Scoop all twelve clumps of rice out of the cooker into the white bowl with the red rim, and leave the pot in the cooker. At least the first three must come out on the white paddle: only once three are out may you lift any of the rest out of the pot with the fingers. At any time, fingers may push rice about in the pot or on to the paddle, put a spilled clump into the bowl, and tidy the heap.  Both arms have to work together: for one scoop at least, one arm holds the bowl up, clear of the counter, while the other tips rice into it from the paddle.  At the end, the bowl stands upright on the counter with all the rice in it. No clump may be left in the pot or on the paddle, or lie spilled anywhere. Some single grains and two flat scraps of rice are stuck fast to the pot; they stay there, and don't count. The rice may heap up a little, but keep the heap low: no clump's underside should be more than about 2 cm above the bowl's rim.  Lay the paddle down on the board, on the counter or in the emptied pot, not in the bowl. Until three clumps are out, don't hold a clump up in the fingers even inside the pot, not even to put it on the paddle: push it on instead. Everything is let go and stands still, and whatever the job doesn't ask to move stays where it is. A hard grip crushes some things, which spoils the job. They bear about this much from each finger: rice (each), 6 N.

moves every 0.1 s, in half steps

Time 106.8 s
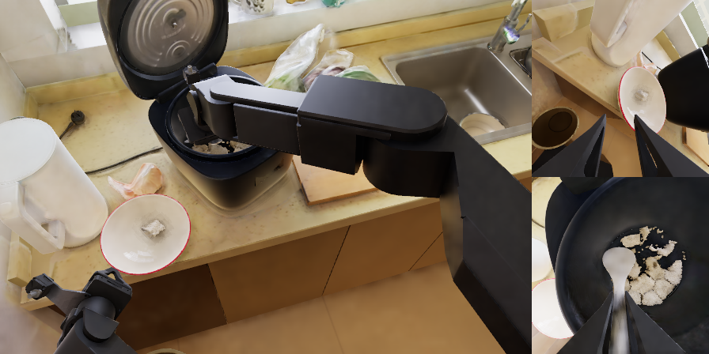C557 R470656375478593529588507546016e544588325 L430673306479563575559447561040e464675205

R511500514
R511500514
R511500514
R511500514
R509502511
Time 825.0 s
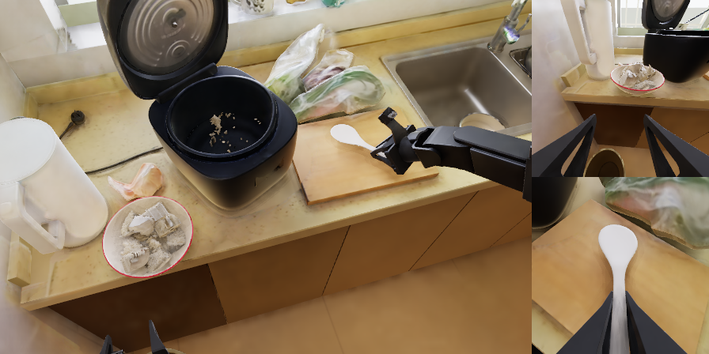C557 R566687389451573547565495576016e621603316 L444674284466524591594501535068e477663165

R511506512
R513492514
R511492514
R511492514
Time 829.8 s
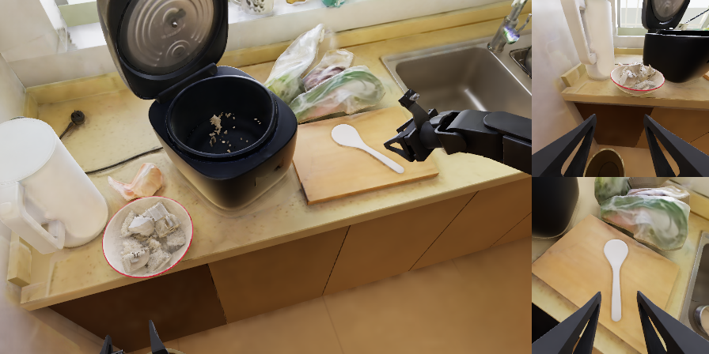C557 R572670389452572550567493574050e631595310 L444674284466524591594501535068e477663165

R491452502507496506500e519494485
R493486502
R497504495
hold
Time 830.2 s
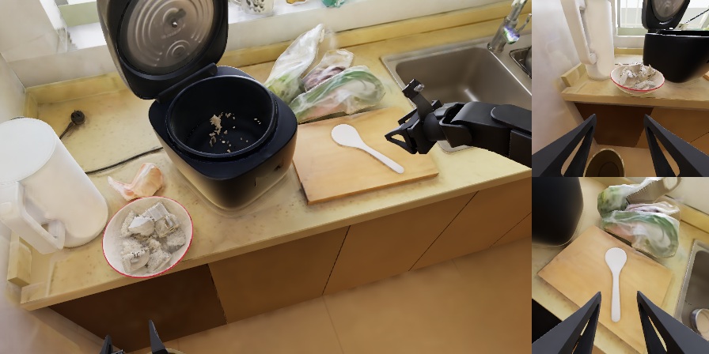C557 R572666389450570551567493574050e633594309 L444674284466524591594501535068e477663165

hold
hold
hold
hold
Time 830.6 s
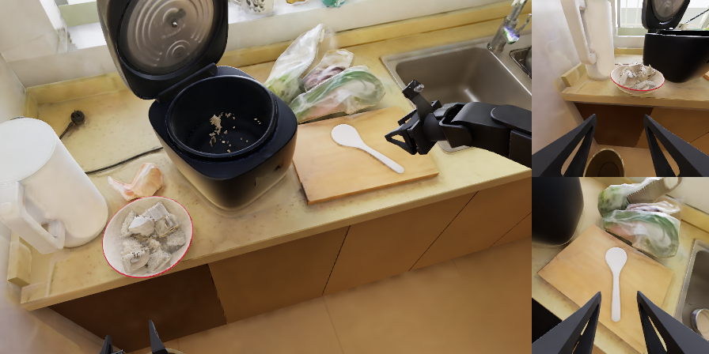C557 R572666389450570551567493574050e633594309 L444674284466524591594501535068e477663165

hold
hold
hold
hold
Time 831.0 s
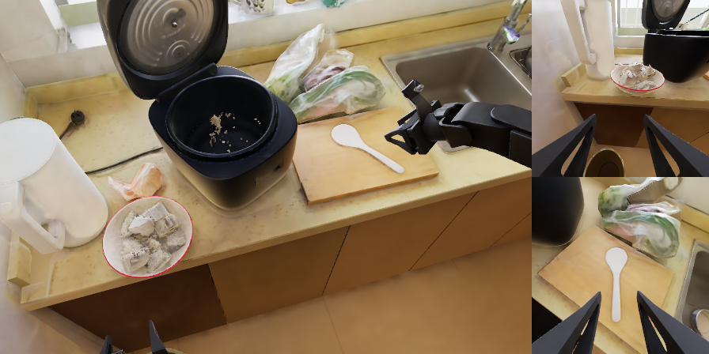C557 R571666389450570551566493574050e633594309 L444674284466524591594501535068e477663165

hold
hold
hold
hold
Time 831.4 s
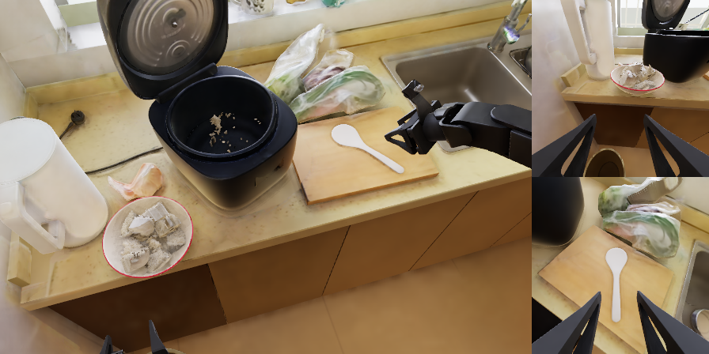C557 R571666389450570551566493574050e633594309 L444674284466524591594501535068e477663165

done
